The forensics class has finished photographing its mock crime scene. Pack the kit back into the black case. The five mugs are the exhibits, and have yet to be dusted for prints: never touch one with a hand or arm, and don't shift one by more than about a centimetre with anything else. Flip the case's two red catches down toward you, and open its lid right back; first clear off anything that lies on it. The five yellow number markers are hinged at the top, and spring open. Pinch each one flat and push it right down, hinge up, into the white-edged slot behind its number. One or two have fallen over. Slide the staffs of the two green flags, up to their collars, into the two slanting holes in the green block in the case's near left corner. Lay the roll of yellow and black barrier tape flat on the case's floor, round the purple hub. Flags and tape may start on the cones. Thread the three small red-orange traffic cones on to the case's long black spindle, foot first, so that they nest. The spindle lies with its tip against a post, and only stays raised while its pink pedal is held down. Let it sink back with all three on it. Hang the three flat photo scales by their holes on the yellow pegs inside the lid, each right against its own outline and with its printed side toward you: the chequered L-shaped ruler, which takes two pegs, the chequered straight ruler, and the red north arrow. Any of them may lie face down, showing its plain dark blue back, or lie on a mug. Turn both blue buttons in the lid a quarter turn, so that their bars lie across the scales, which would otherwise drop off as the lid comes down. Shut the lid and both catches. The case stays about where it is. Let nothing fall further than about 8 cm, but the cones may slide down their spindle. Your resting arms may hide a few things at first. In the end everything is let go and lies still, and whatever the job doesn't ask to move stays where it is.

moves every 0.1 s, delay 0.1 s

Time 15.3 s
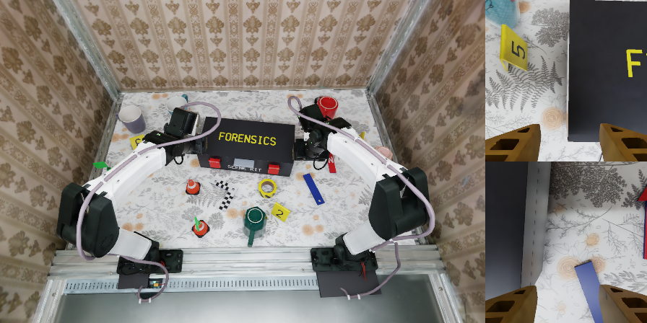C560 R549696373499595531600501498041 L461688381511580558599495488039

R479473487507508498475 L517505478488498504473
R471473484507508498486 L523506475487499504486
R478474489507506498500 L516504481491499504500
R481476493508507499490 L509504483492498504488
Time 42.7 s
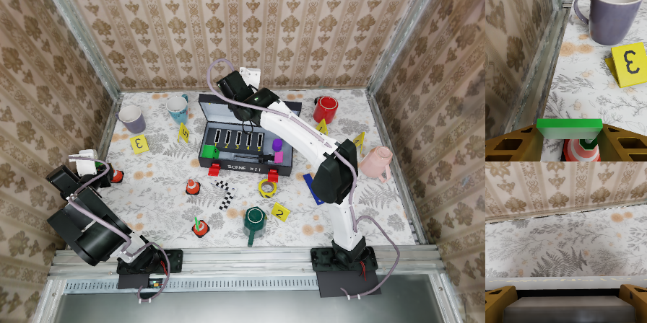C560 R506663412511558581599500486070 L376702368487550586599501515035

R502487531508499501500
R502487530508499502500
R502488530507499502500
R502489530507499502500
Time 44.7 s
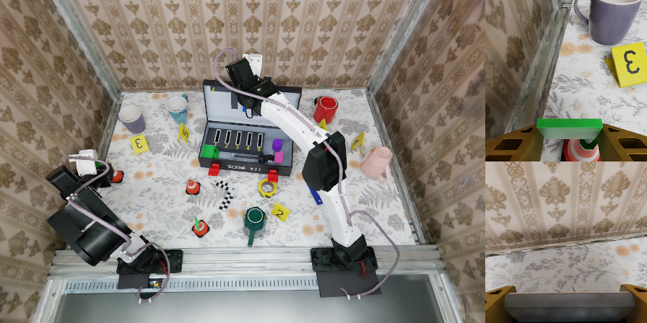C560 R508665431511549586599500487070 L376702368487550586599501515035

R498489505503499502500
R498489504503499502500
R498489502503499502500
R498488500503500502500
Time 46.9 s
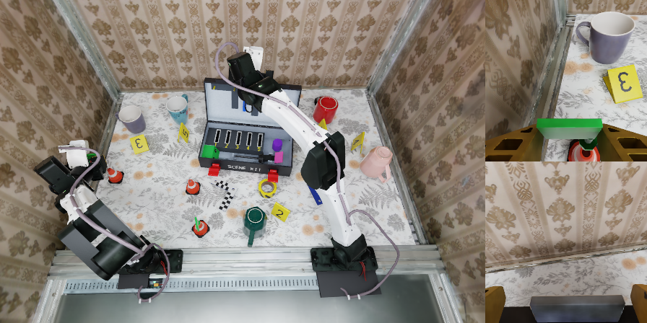C560 R507658435509543590599506488087 L376686368485548586599503516035

R504523484491500495500 L521475503494506498490
R502517475491500495500 L532479505491509499490
R504508471493501496500 L541481507489511500490
R504500469494501497500 L542481506488512502490
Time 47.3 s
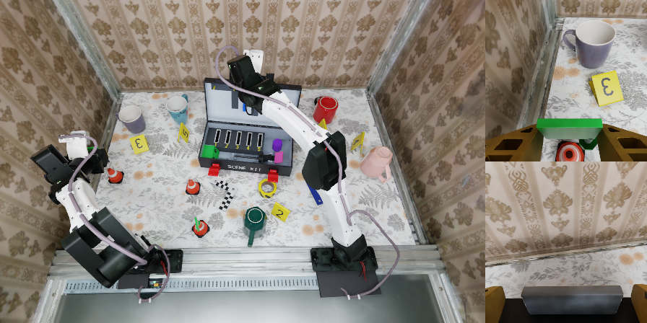C560 R508662432510547588599503488087 L384679371492554584600502508035

R505499468494501497500 L542483505488512503490
R512507470492502496500 L541484503488512505490
R518518471490502494500 L541485502488512506490
R522525472488502493500 L540483502488512507490
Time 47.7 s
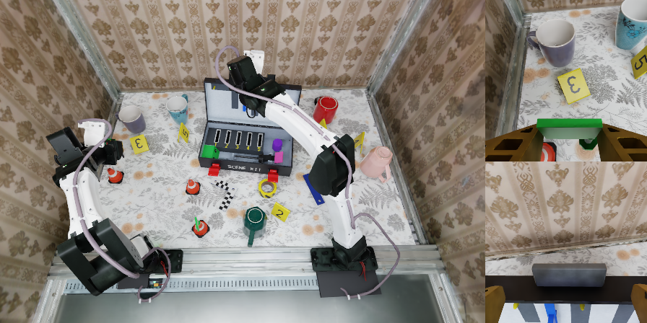C560 R509657425508547588599503489087 L399675374502563578600505493035

R527529469486502492500 L539483502489512508490
R532530466484501492500 L537485503489512509490
R536531463483501492500 L535489503488512509490
R536531462482500493500 L533495504488511509490
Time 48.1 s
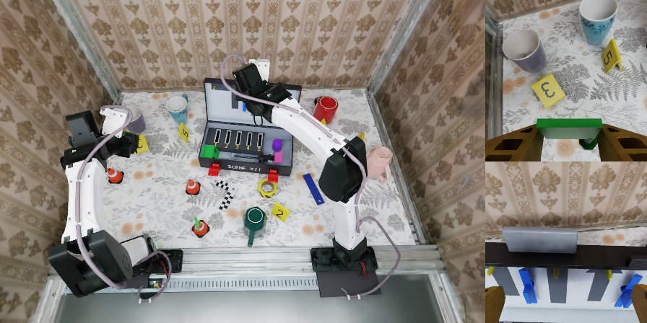C560 R515662417511555583599495490087 L413669377508569572597512478035

R539532462482500493500 L532498504488511510490
R539535462481500493500 L531500504488511510490
R529531469483500494500 L519499503491508508490
R528531469483500494500 L519500504492508509490
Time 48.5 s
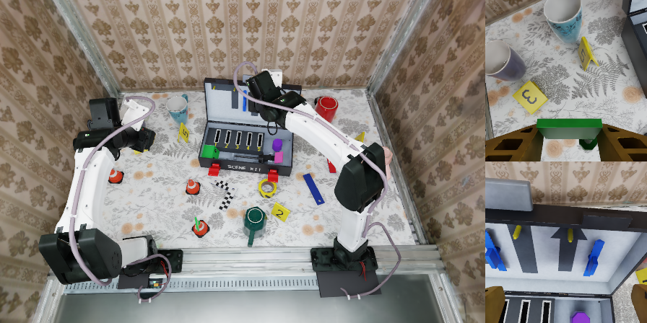C560 R526666408513563577599491490087 L425668379511576565592517464035

R530533466481500494500 L523501504492509510490
R538538460479500493500 L530501506491512511490
R532531467482500494500 L522500505493509508490
R532530466481499494472 L519503505493508509490
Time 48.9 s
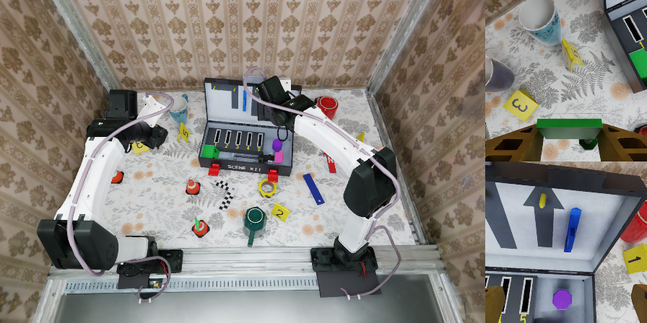C560 R533672402515570570599488491087 L435668380512580559586521454035

R532532465480499495472 L522504505493509510490
R538537459477499494486 L529505507493512511490
R531533465480499494500 L522505505494510509490
R531532465479499495500 L519507505494509510490
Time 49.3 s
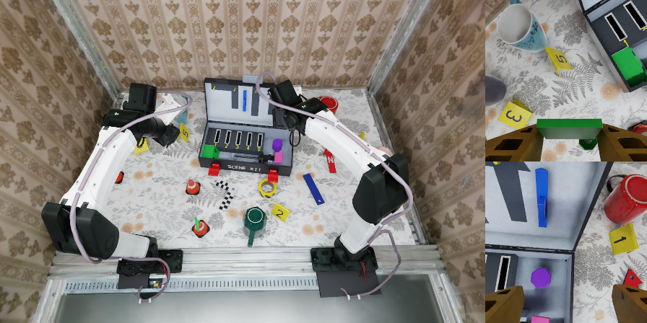C560 R542676396516577562599485492060 L444670382511584554579525444035

R532534464478498496500 L521508506494510511490
R539538459475499496500 L528509508494512512490
R532533463478499496500 L522508506494510510490
R530533464477498497500 L520511505494510510490
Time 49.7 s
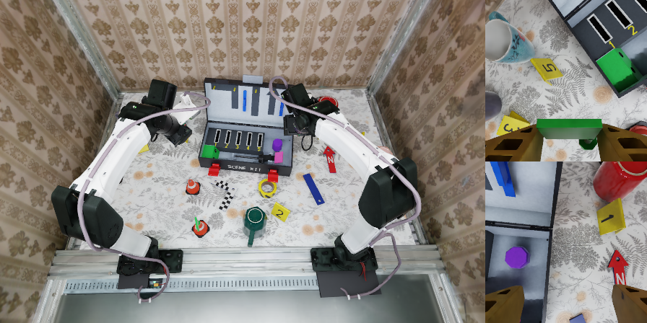C560 R551682391517584552598483494060 L452673384509586549570529435035

R531534463476498498500 L521512506494510511490
R536538460473498499500 L528515507494513513490
R542540459472499500495 L533519508494515514490
R540540459471498502495 L532522508494515515490
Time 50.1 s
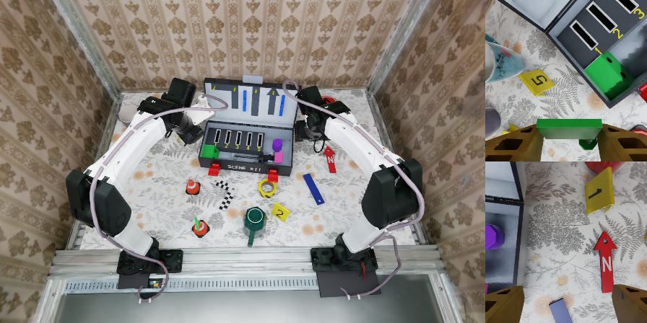C560 R561688387517590540598483496058 L461676386507589546559533427035

R534538460472497504500 L528520507494514514490
R531538460472497506489 L529521508494515515490
R530541460471497508489 L530521508495516516490
R525542460472497509494 L526520507495514515490
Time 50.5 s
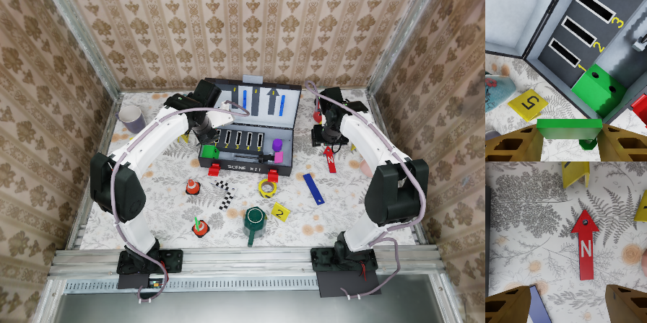C560 R574693383513595528599487497046 L473682389503591542544537418035

R520542461473498509500 L527523506495515516490
R514541461474497510500 L527524506495516517490
R509536464476497510500 L524521505495514515490
R506532465478498509500 L525525504495515516490
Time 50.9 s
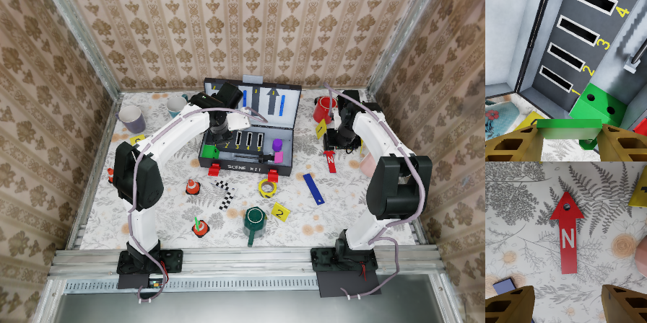C560 R583699381508598519600492498045 L484688392499591541527539412035

R503529465479499508500 L524527504495515517490
R498525467481499507500 L516522503495512514490
R496524468482499506500 L509527501495510513490
R494523468482499505500 L502529500495507511490
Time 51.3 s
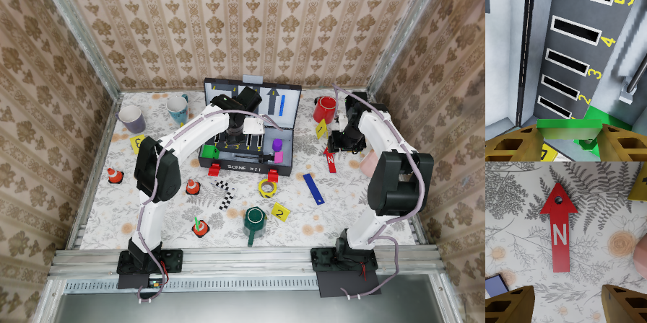C560 R585701380505599516600495500045 L492693393496592540513540409035

R494523468482500505500 L500527501496506510490
R494522469482500505500 L499530501496505508490
R494522469482501505500 L499530501497504506490
R495519471484501504500 L497530501497503505490
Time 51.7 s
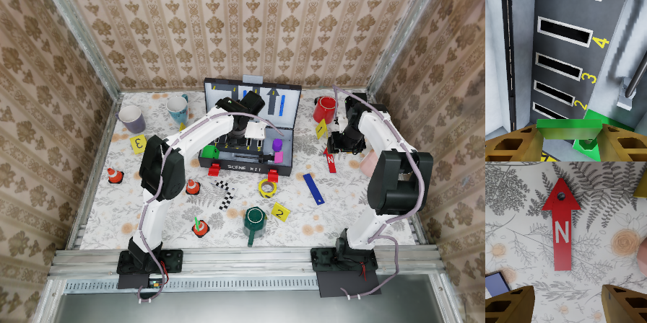C560 R584704378503599511600497501045 L492698394494592539508540408035

R496511476488501503500 L497529500497502505490
R498503484493501501500 L498525501498502505490
R499500491496500501500 L498523502498501504490
R500499495 L497523501497501505490
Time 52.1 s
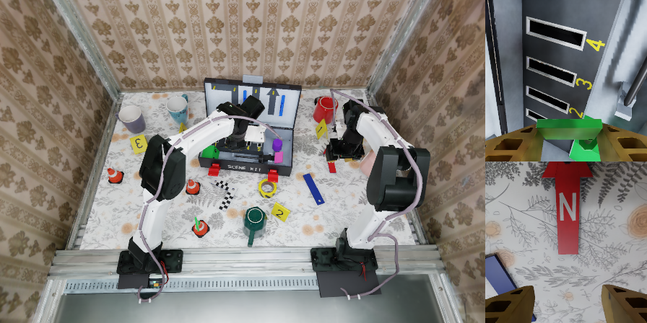C560 R583706373500600502600500501045 L492702394493592539507540408035

R500499498 L496524501497501505490
L496526500497501505490
L495525499496501505490
L496522499496501505490
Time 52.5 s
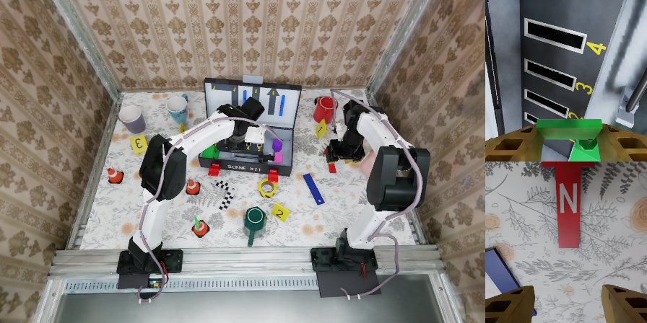C560 R583706372500600500600500500045 L492704394493592539507540409035

L496518500497501505490
L496518500497502505490
L496519499496501505490
L495519499496501505490
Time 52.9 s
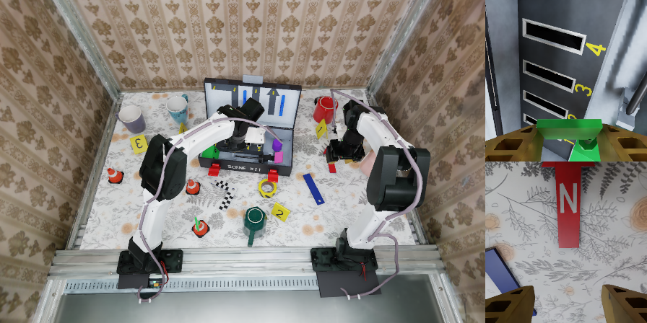C560 R583706372500600500600500500045 L492704394493592540507540409035

L496516499496501504490
L496509499498501503490
L497502499
L498499499
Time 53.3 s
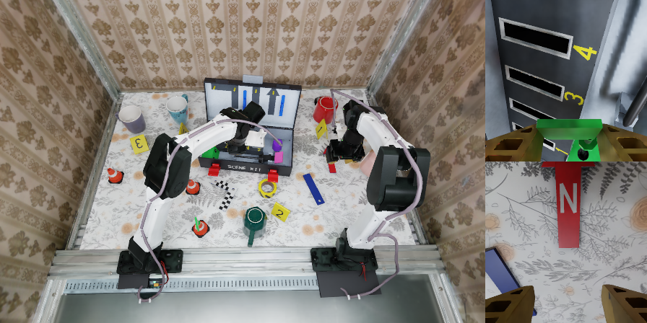C560 R583706372500600500600500500045 L492708394491592537504538408035

L499499499
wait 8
R501512503 L497500499
R501524504 L495500499
R501534504 L496499499
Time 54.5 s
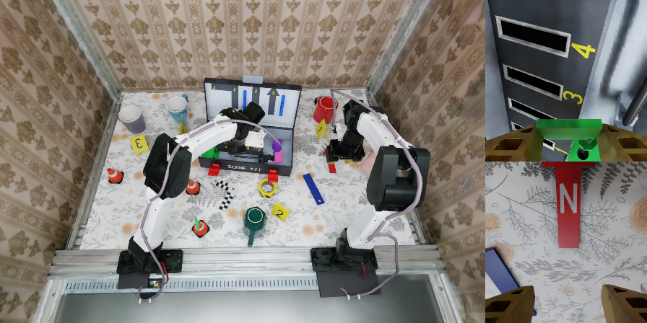C560 R583707373500600500600500501045 L491710393489593536504537407035

R501538502 L498496501
R501534502 L499493503
R501523503 L500493503
R501519503 L500492503
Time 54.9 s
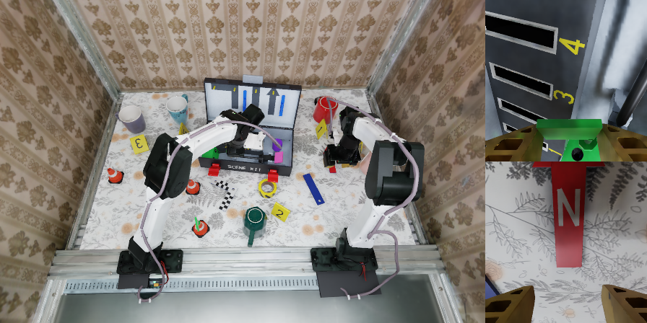C560 R583716373500600499600500501045 L491711392489593536503536407035

R501519501 L500492503
R501520498 L500492503
R501521497 L500492503
R501517497 L500493502
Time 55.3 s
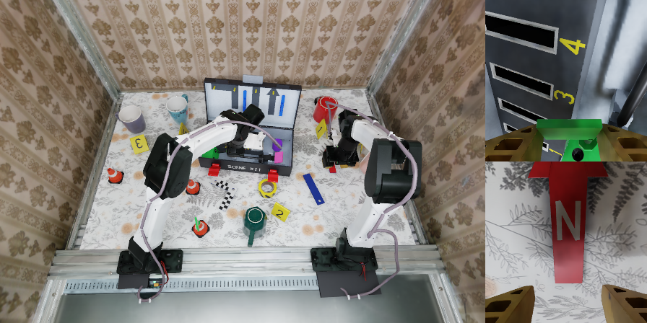C560 R584720374500600501600500501045 L491711392489593536503536407035

R501516497 L500493502
R501517496 L500493502
R500518495 L501493502
R500515495 L502493502
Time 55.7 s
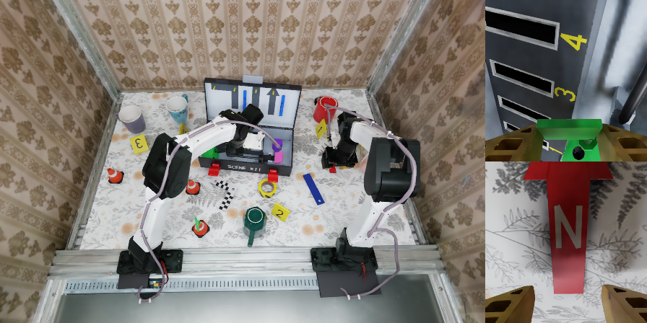C560 R584722374500600501600500501045 L490710393489593536503537407035

R501512496 L503494501
R501509496 L503496501
R500509496 L503498501
R500509495 L503500501
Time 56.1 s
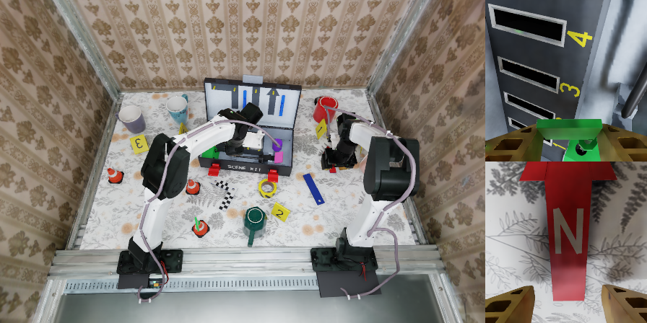C560 R584723375500600502600500501045 L490709393489592537504537407035

R500509495 L503500501
R500507495 L503500501
R501504497 L502500501
L502500501
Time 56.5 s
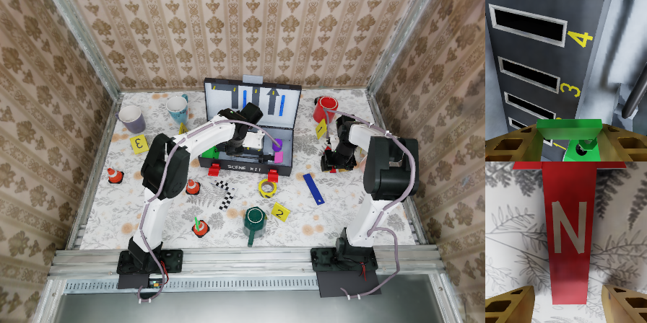C560 R583725373500600500600500501045 L490709393490592537504538407035

hold
hold
hold
R501500499500501499469 L500500501
R500500499500501499470 L499500501499500499490
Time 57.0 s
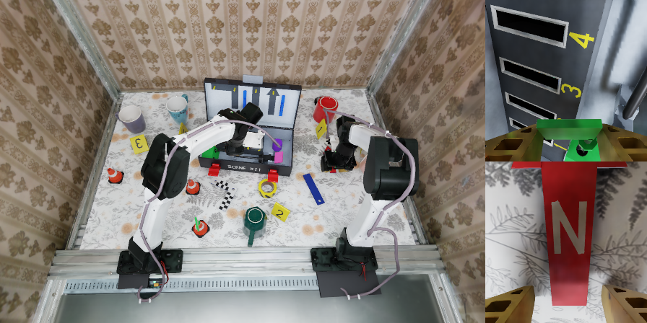C560 R584725374500600501600500501031 L490709393490592537504538407035

R500500499500500499484
R500497499499501499492 L498500501
R500497499499500499492 L498500501
R500497499499500499492 L498499501
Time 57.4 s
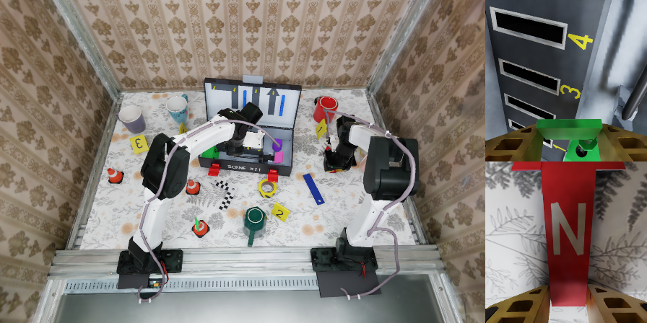C560 R584725374500600501600500501023 L490709393491593537504537407035

R500497499 L498499501
R500497499 L498499501
R500497499 L497500501
R500497499 L496501501
R499497499 L497501501
R500497499 L498501500
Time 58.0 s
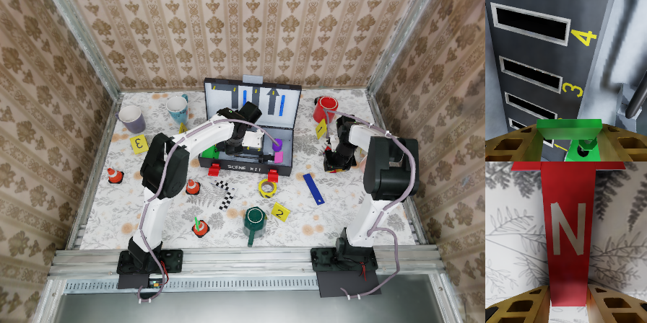C560 R584725374500600501600500501023 L489709394491593537504537407035

R500498499 L498501499
R501498499 L499501498
R501498499 L497502498
R501498500 L494503499
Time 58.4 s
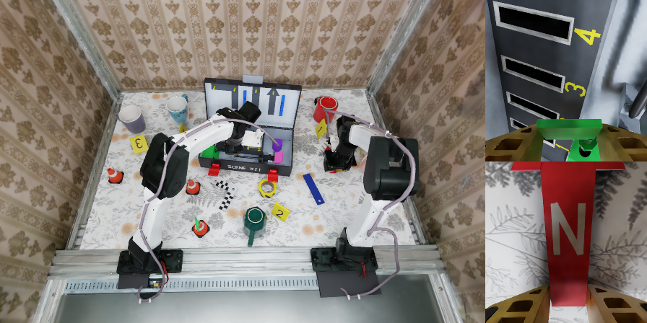C560 R584725373500600500600500501023 L489709394491592537504537407035

L489505499
L485506500
R500499502 L483507500
R500499502 L484508501
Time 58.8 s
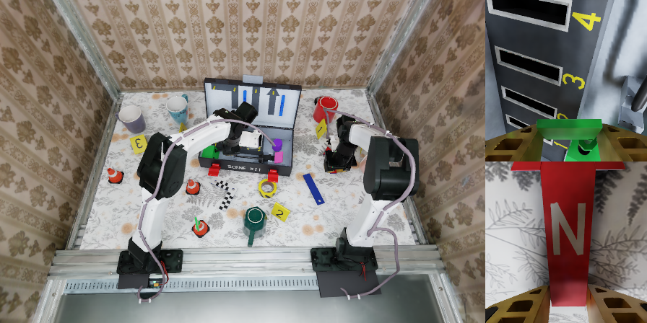C560 R584725373500600499600500501023 L485710394491593536504537407035

R500499502 L489507501
R500499502 L492505501
R500499502 L494504500
R500499502 L493504500
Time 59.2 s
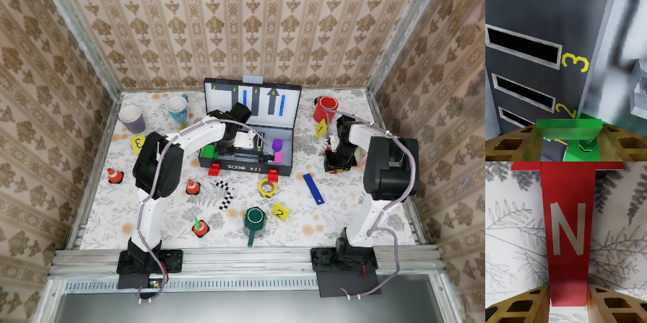C560 R584725373500600499600500501023 L482712395490593536504537407035

R500500502 L492504500
R500499502 L492505500
R500499502 L491505500
L494503500
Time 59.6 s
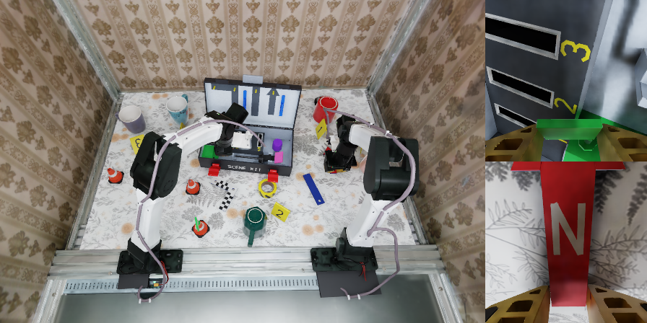C560 R584725373500600499600500501023 L480713395490593536504537407035

L497502499
L498502499
L498502499
L498502499
L498502499
L498502499
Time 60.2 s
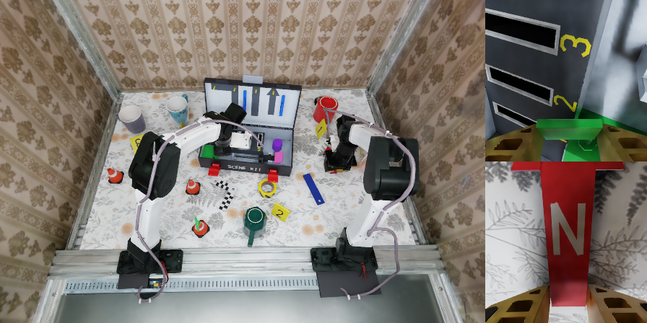C560 R584725373500600500600500501023 L479713395492593536504537407035

L498502499
L498502499
L498502499
L498502499
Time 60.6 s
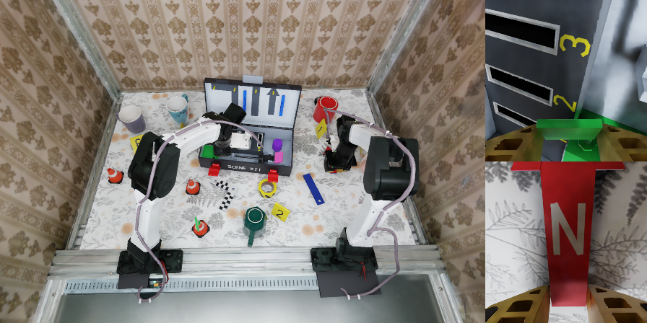C560 R584725373500600500600500501023 L479713395492593537504537407035

L498502499
L498502499
R500488501 L498502499500500501514
R500475501 L498502499500500501506
R498462499502500499490 L499502499
R496453492502499498490
